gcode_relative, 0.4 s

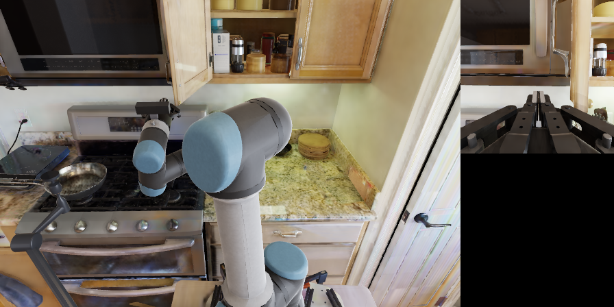R 406 362 507, 99 4 16, 4 -100 0, 1. Camera -446 150 820, 86 -1 -52, -1 -100 0

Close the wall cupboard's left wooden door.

G91 G1 X-0.6 Y0.3 Z-0.4 A-0.1 B0.1 C0.1 S0.0
